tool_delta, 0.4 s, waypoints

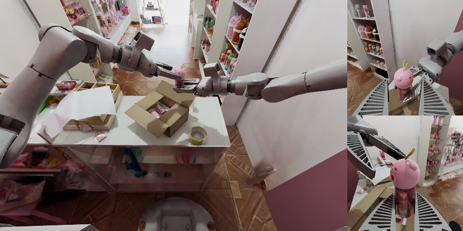R 26 413 579, -85 31 43, 46 0 89, 48. L 4 330 559, 77 50 39, 46 -1 -89, 81. Base. Head 0 48. Camera 624, 0 74 67, 100 0 0

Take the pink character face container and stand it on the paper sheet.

R500500500500500500490 L501499541500500500501 E500499
